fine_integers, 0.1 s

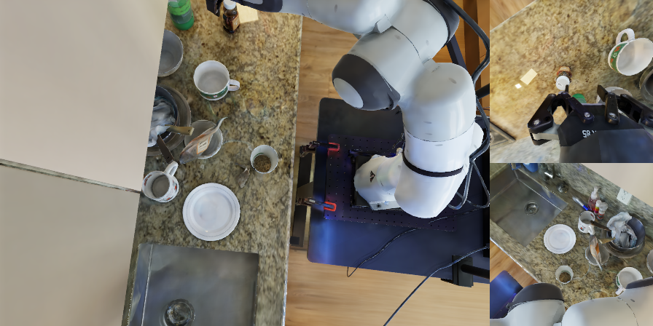R 560 -474 357, 6 -1 -100, 42 91 2, 70. Camera 431 149 1181, 1 -16 -99, -99 -10 0
55971,-47388,35740,6551,30074,106,6967

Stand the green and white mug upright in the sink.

55791,-42174,35409,6848,29742,505,7042
